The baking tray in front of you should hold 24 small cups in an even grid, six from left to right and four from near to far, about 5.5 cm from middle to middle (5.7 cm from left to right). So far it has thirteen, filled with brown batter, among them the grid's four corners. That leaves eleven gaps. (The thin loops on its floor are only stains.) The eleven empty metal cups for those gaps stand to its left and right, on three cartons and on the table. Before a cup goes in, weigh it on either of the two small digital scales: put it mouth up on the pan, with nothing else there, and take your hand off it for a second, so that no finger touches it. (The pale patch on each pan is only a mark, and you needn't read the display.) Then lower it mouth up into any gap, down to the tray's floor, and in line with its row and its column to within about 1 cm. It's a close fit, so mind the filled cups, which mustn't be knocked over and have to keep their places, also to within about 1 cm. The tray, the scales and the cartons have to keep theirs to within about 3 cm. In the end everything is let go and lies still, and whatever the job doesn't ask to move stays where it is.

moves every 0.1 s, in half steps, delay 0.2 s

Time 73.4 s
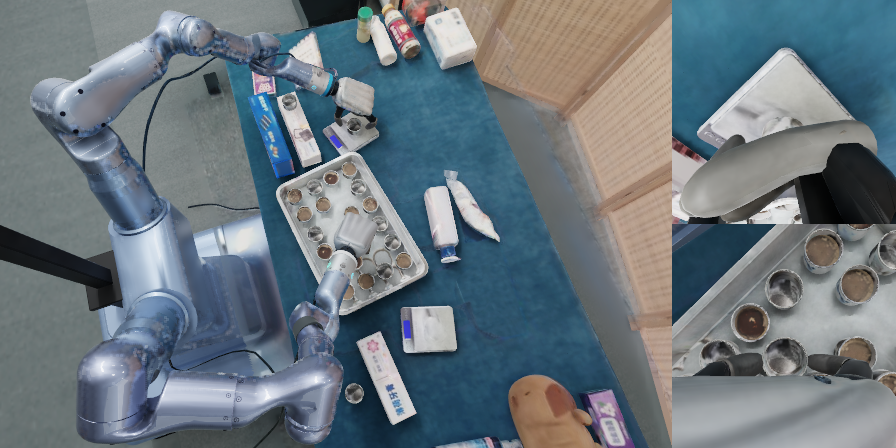C572 R504752318468594510529500596039e491659232 L510757401495594466599500486063e429663391

R504526501 L500498500
R500532500 L500498500
R497532497 L500498500
R497524497 L500498500
R499518497 L500498500
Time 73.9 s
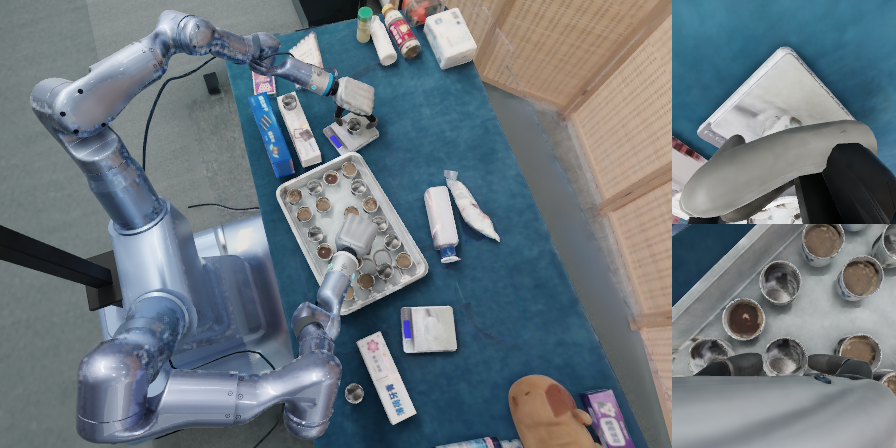C572 R504757318468594510530500596039e490662233 L511757401496594466599500486063e429663392

R498510499500498500521 L500498500500500500460
R499506497500498500521 L500500500500500500460
R499502497500500500511 L500500500500500500477
R499500497 L500498500500500500489
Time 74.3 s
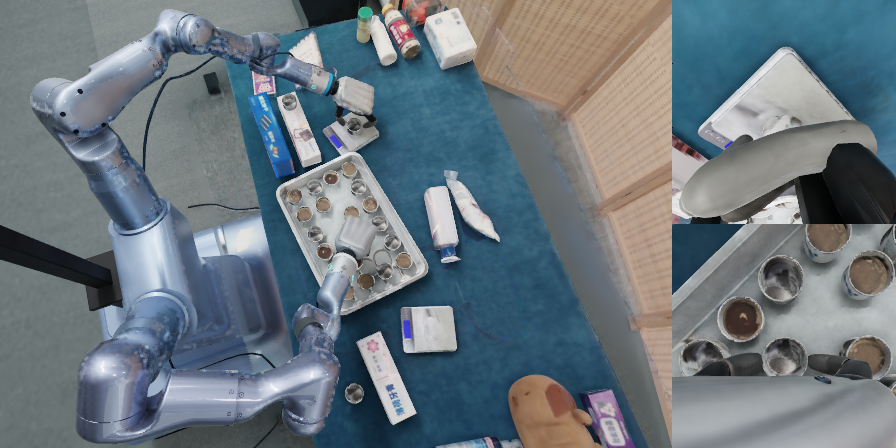C572 R504759318467594510529500596043e489665233 L510757401496594466599500486044e429662392

R498484495 L499486497500500500489
R501468492 L499474497500500500489
R508464467 L497466484
R508466443499502496500 L496464471
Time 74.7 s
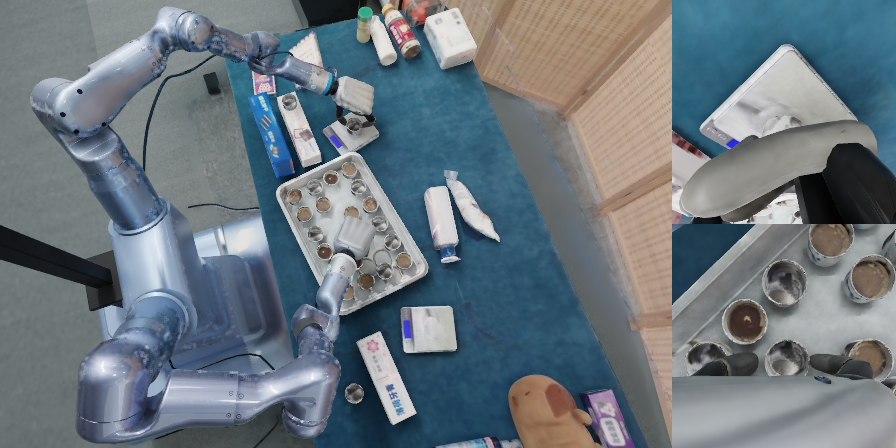C572 R503758317467594510529500596047e490663232 L510755401495594466599500486039e429660393

R509478441 L496472469497502501490
R506482443 L492478463
R507482434499502497500 L489482455500502500490
R508484424498502495500 L487482442496502501490
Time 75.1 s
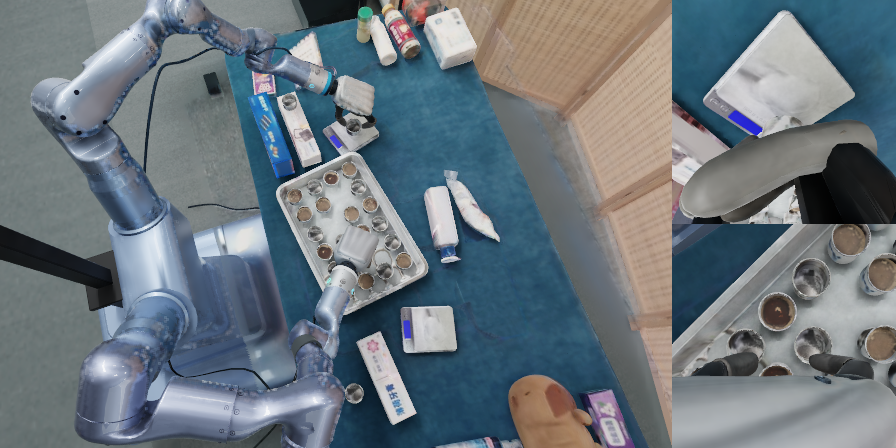C572 R504752308469594510530500596047e490657224 L510749396495594467599500485039e427653395

R504490453 L491490467
R504492453499500496519 L490494464
R503488439499500496519 L487494455500502500490
R507490422498502495512 L485492437493502502490
